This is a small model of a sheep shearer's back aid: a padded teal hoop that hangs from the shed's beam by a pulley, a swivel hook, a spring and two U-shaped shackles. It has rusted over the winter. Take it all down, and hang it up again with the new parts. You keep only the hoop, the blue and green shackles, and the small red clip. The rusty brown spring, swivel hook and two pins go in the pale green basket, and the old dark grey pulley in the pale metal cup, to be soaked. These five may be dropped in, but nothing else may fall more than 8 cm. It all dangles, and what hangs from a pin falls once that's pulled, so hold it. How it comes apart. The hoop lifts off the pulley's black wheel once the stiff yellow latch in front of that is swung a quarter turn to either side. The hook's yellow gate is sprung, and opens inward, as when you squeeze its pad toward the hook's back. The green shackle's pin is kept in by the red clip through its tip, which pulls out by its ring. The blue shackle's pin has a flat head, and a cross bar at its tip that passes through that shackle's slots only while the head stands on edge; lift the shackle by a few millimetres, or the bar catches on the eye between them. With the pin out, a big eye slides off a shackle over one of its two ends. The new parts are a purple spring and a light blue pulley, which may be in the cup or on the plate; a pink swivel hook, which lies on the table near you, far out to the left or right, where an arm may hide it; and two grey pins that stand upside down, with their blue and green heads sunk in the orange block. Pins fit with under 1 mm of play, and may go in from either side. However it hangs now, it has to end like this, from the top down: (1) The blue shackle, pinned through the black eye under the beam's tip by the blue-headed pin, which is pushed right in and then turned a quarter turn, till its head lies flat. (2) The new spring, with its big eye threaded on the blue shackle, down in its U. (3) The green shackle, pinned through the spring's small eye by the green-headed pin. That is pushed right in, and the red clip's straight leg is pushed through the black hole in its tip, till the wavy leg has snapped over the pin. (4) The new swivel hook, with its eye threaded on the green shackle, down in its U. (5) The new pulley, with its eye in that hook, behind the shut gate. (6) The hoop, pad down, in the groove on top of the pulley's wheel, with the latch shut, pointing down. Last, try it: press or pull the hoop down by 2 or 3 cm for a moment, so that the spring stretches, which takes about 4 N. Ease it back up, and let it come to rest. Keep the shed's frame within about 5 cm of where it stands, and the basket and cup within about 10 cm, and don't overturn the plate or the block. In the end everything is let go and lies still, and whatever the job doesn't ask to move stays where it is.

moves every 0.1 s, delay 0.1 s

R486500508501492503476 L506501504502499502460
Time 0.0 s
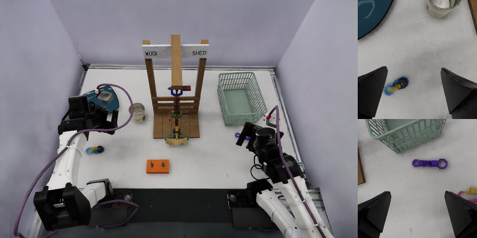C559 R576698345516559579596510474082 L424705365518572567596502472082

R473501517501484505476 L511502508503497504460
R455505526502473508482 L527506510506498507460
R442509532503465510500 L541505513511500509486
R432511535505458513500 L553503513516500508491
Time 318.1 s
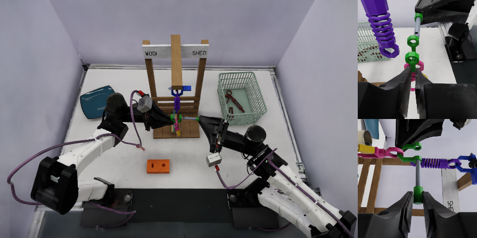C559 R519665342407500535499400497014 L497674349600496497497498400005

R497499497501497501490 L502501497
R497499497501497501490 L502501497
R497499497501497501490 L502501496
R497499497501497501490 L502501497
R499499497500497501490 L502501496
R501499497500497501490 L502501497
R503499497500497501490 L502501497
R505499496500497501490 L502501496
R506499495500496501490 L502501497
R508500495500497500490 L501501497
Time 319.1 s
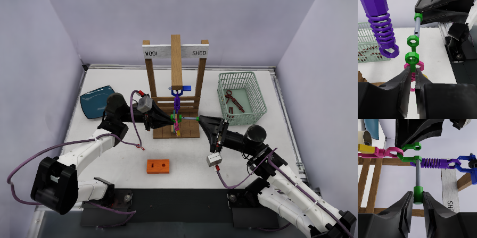C559 R519665342406500534499400497014 L497674349600496497497498400005

R506501496 L501501498
R505503497
R504504498
R504503499 L499501502
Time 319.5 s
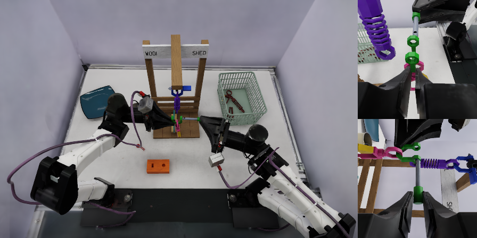C559 R520664342405500533499400497014 L498674348600496495495498400005

R504503499 L499501502
R504503499 L499501502
R504504500 L499500502
R503504501 L499500503
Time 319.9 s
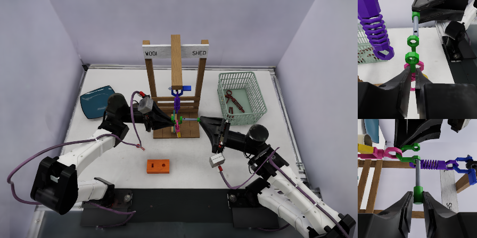C559 R520664341405499531500400497014 L498674347600496494494498400005

R503505503 L499500503
R501505503 L499500503
R501504502 L499500503
R501502502 L499500503
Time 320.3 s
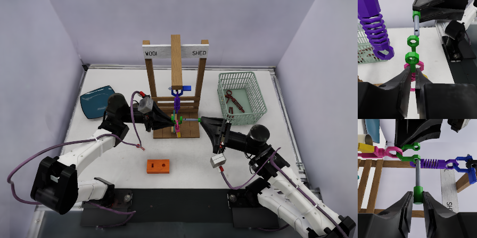C559 R520664341405500531499400498014 L498674347600496494494498400005

R501501501 L499500502
R501501502 L499500502
L499500502
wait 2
R500500501
hold
R499501502501501500490
hold
R499501502
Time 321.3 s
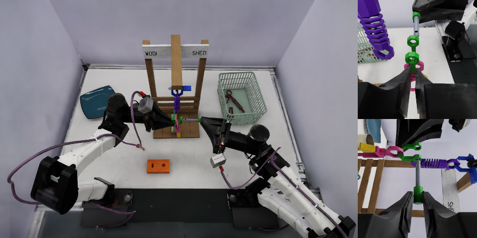C559 R521665341405501532499400498014 L498674347600496494494498400005

R499500502501502500490
hold
hold
hold
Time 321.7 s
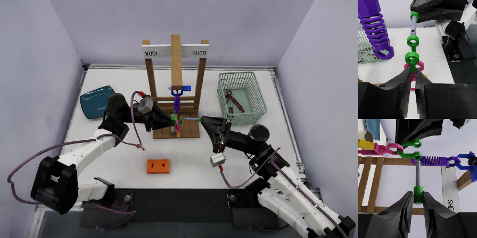C559 R521665342406501534498400497014 L498674347600496494494498400005

hold
R498500498
R498500498
hold
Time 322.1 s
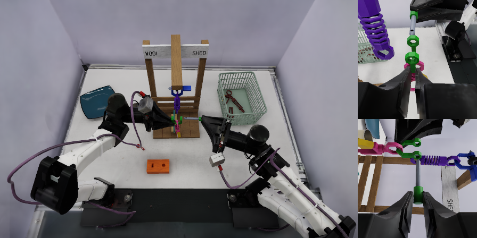C559 R521664342406500534499400497014 L498674347600496494494498400005

hold
hold
R500502500
R500502500
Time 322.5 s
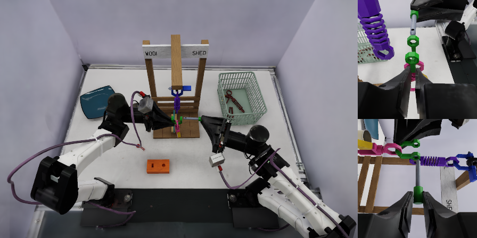C559 R521664342406500534499400496014 L498674347600496494494498400005

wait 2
L501499500
L501498500
L502498501
L502497502
L501497502
L501497502
L501496502
L501497502
L501497502
L501497502
L501498501
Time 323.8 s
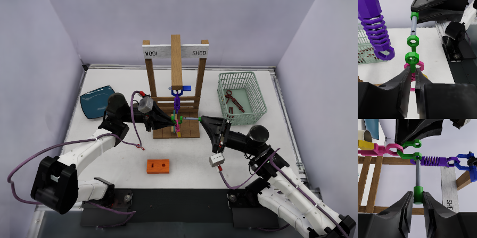C559 R521665342406500534499400497014 L498673348600496494494499400005

hold
hold
hold
hold
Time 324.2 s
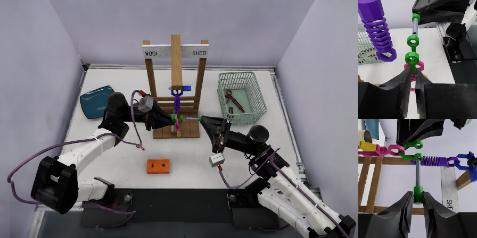C559 R521665342406500534499400497014 L498673348600496495495498400005

hold
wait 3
L502500498
L502500498
L503501498
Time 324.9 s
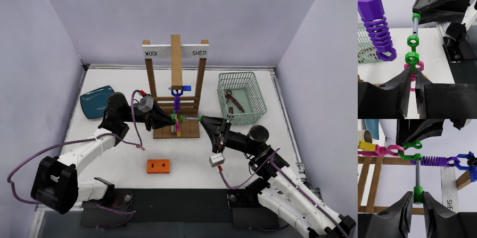C559 R521665342406500534499400497014 L499673348600496495495498400005

L502501499
hold
hold
hold
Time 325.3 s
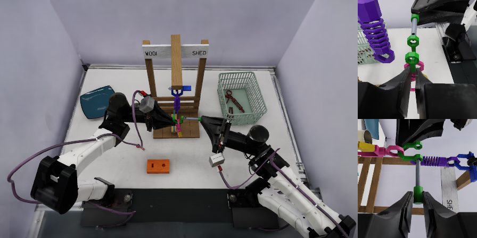C559 R521665342406500534499400497014 L499673348600496495495498400005

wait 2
L501501499
L502501499
L503501499
L504500500
L504500501
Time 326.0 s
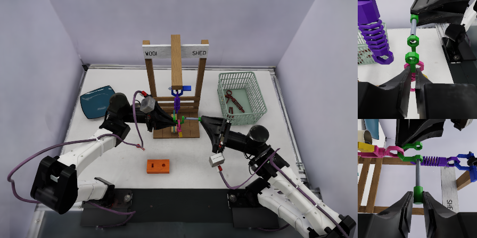C559 R521665342406500534499400497014 L500673347600496494494498400005

L504501501
L503500501
L502500500
hold
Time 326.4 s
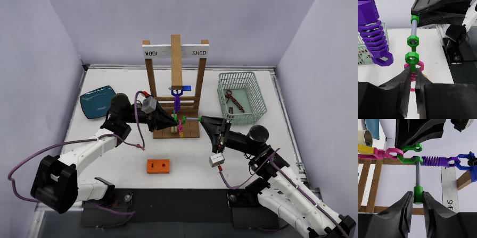C559 R521665342406500534499400497014 L501674347600496495495497400005

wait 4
R500499501 L500499501
R499499501501499501490 L499499501
R497499503 L498500502
R496499504502499501490 L497500503
R494499505503498501490 L495501505
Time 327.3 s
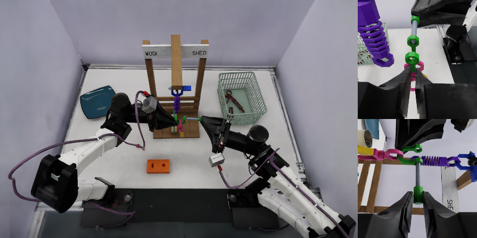C559 R520665343406500534499400497014 L501674348600497495495497400005

R494499506503498501490 L493501507
R494498506504498501490 L493500507
R494497506504498501490 L492499507
R496496507504498501490 L493498507
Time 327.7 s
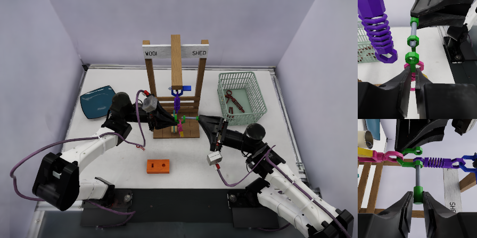C559 R518667345406501533498400496014 L501675349600498496496496400005

R496494507504498501490 L493497508503501498495
R498494510503499501490 L494496510503501498495
R499493511503499502490 L495495512503500498495
R501491512503499502490 L496493512
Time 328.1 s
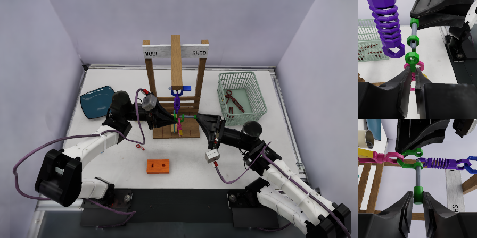C559 R517668347405502533497400496014 L500677352600498496495495400005

R501491512503499502490 L496492512503500498495
R501492510 L496491510503501498495
R500491508 L496490508503501498495
R500491506 L495490506503501498495
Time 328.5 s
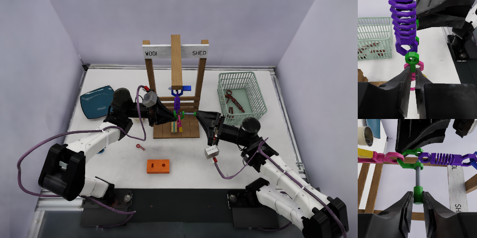C559 R517669351405501533497400496014 L500677355600498496496494400005

R500491505 L495490505504501498495
R500491504 L495490503504501498495
R501491503 L496490502504500498495
R501491502 L496490502504500498495
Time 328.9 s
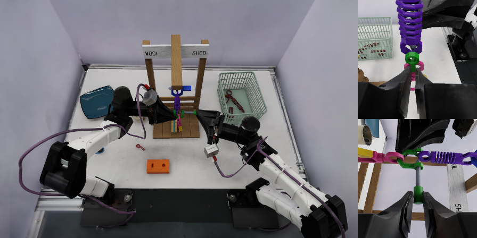C559 R517669352405500532498400495014 L500677356600498495495494400005

R501491502 L496490502504500498495
R500491502 L496490502504500498495
R500492502 L496491501503500498495
R500495501 L497495500
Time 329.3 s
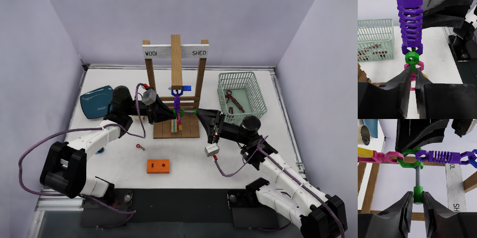C559 R517667352405500532498400494014 L499676357600497496496497400005

L498497498
L499499498
hold
hold
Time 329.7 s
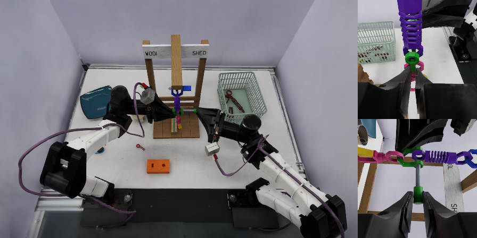C559 R517666352405499531499400494014 L499675357600496495495498400005

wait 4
R501502500
R501502500
R501503500
R501503501 L500502500
R500503501 L500503500
R500503501 L500503500
R500503501 L500503500
R500503500 L500503500
R500503500 L500503500
R498503501 L500503500
R497502501499501500490 L500502500
R493502502
R490501502
R487501503
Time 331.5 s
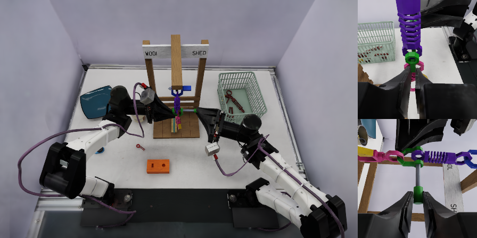C559 R517666352405499531499400494014 L499675357600496495495498400005

R484498502
R483496502
R483495502
R484496502
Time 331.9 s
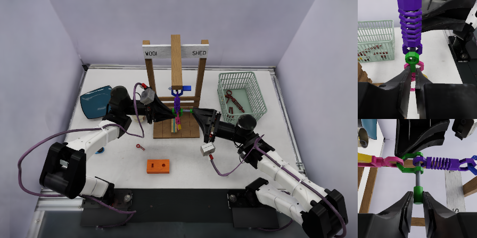C559 R512667352405500531498400494014 L499675357600496496496497400005

R485499502
R487499502
R488499502
R490499501
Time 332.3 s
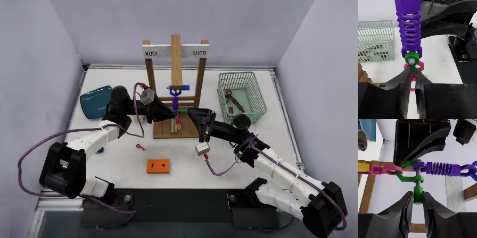C559 R509667353405500532498400494014 L499675357600496496496497400005

R492499501
R494499501
R495499501
R496499501
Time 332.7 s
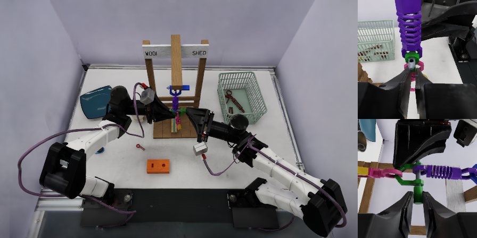C559 R508667353405500532498400494014 L499675357600496496496497400005

R496499501
R497499501
R498499501
hold
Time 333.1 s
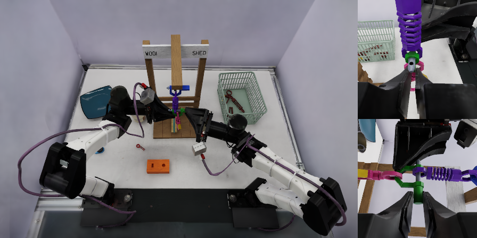C559 R507667353405500532498400494014 L498675357600496496496497400005

hold
hold
hold
hold
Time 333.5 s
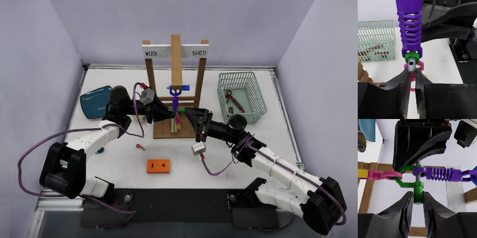C559 R507667353405500532498400494014 L498675357600496496496497400005

hold
hold
hold
hold
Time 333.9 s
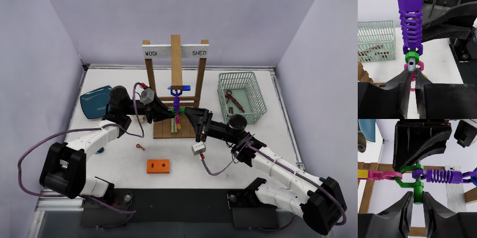C559 R507667353405500532498400494014 L498675357600496496496497400005

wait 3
R499500500 L499500500
R498500500 L498500500
R497500500 L497500500
R496501500 L496501499
R497501500 L496501499
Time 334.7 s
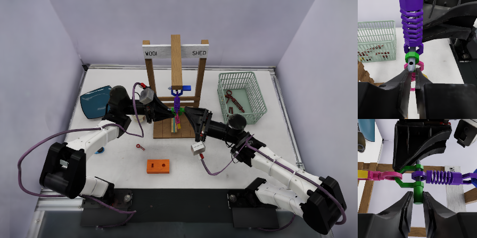C559 R506667353406499533499400494014 L498675358600496496496498400005

R497501499 L497501499
R498502499 L498501499
R499502499 L499502498
R499502499 L499502498
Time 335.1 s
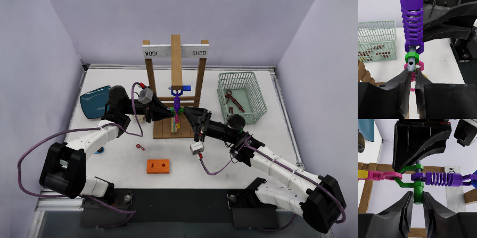C559 R506667353406499533499400494014 L497675358600496496496498400005

R499502499 L499502498
R499502499 L499502498
R499502499 L499502498
R499502499 L499502498
R499502498 L499502498
R500502499 L499502498
R500502499 L500502498
R500502499 L500502499
R500502499 L500502499
R500502499 L500502499
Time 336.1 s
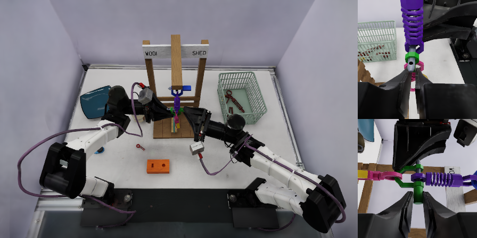C559 R505667353406499533499400494014 L497675358600496496496498400005

L500501499499500500521
L500501499499500500521
L500500499500500500519
L500503500
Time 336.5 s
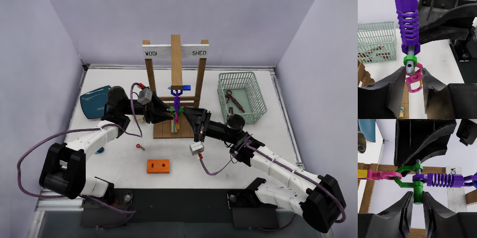C559 R505667353406500533498400494014 L497674357600495495495500400025

L497506501497500501500
L493506502497500501500
L487507503495499502500
L484507504493499502500
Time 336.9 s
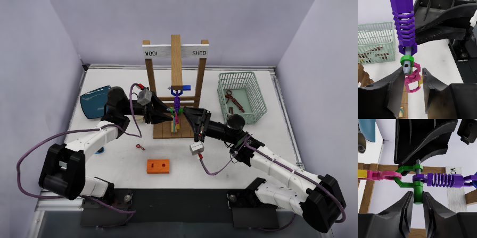C559 R505667353406500533498400494014 L496674356600495494494499400025

L480511507487496502500
L479515507481495503500
L481520508473492504500
L483522510468490504500
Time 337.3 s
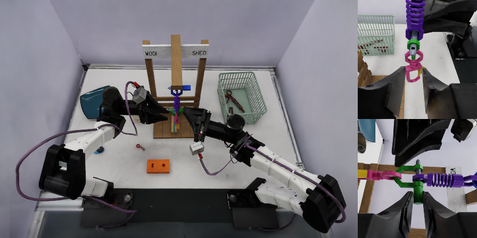C559 R505667353406500533498400494014 L490677358600497499499488401025

L487529510460487506500
L490534512454484507500
L491539513450481508500
L490542513448479509500
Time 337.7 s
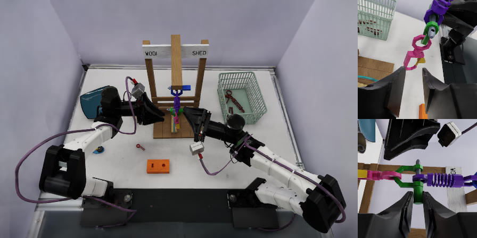C559 R505667353406500533498400494014 L487684360599503509510455411025

L488546513448476511500
L487549512448475512500
L484552510449474514500
L482553508450474516500
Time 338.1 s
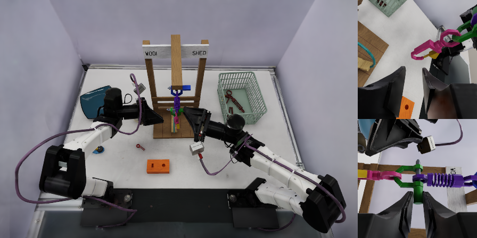C559 R505667353406500533498400494014 L485694362595520524530424443025

L479554506451473518500
L478553504453472519500
L475549503456471521500
L473545502458471523500
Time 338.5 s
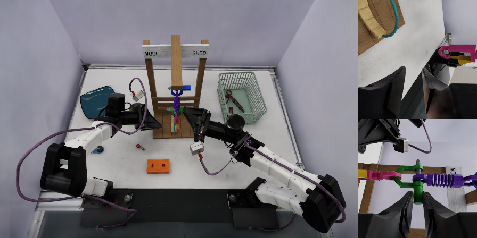C559 R505667353406500533498400494014 L480709361583547530552415489025

L470543499460471525500
L467543496461470527500
L464542491462470529500
L462540488463470531500
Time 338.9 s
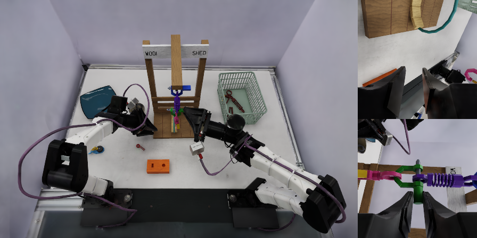C559 R505667353406500533498400494014 L472720361561574529566432533025

L460535486466470532500
L460531484468471534500
L461526483472474533500
L463522484474476532500
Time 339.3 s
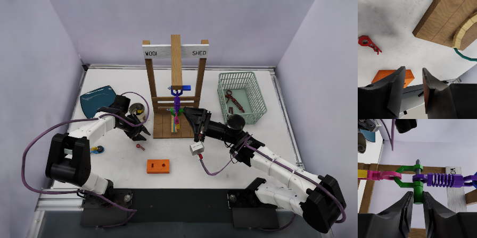C559 R505667353406500533498400494014 L463729358532593517566465566025

L466518485479480529500
L470513486482484526500
L476508488487488521500
L481504491490492516500
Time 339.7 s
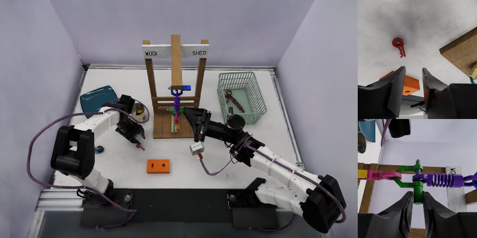C559 R505667353406500533498400494014 L456733355510599505559490580025

L486502492492495512500
L490501494494497509500
L492501495495499507500
L494500495495500505500
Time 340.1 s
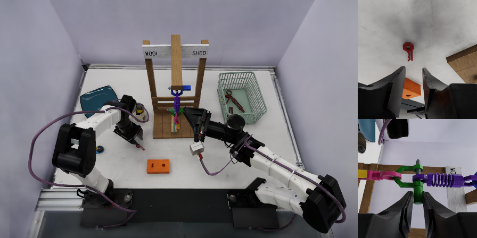C559 R505667353406500533498400494014 L454734354503600502555496583025

L494500495495500505500
L496500496496500504500
L497500496497500503500
L498500497
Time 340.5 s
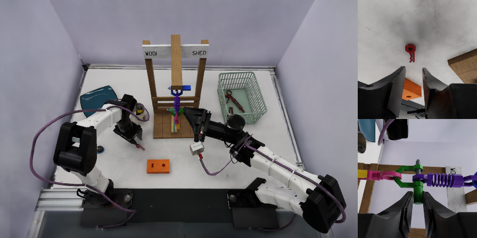C559 R505667353406500533498400494014 L453734354500600500555500583025

hold
hold
hold
hold
